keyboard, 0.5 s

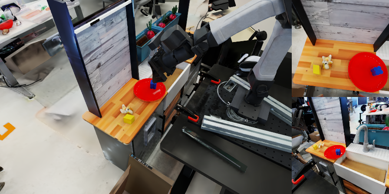R 51 526 598, -65 69 32, 44 0 90, 60. Camera 880, 0 74 68, 100 0 0

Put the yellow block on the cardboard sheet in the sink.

> a29 f45 s26 q1 x7
